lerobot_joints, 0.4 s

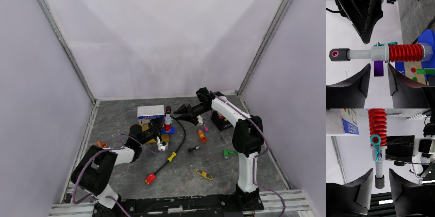R joints 15 121 106 -61 -58 107, 397 -28 224, -11 86 -50, -99 -12 2, 34. L joints -25 94 35 55 34 93, 382 54 199, 50 -86 -5, -2 4 -100, 38. Camera -123 67 893, 65 -2 -76, -5 -100 -2
{"right_j1.pos": 15.2, "right_j2.pos": 121.3, "right_j3.pos": 106.4, "right_j4.pos": -61.4, "right_j5.pos": -57.9, "right_j6.pos": 107.3, "right_grip.pos": 39, "left_j1.pos": -25.0, "left_j2.pos": 93.8, "left_j3.pos": 35.1, "left_j4.pos": 54.5, "left_j5.pos": 34.4, "left_j6.pos": 93.1, "left_grip.pos": 44}

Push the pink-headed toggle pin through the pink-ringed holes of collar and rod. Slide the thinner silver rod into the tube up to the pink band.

{"right_j1.pos": 11.4, "right_j2.pos": 123.5, "right_j3.pos": 114.0, "right_j4.pos": -76.1, "right_j5.pos": -56.3, "right_j6.pos": 92.7, "right_grip.pos": 40, "left_j1.pos": -18.5, "left_j2.pos": 86.0, "left_j3.pos": 25.2, "left_j4.pos": 57.4, "left_j5.pos": 35.9, "left_j6.pos": 88.3, "left_grip.pos": 45}
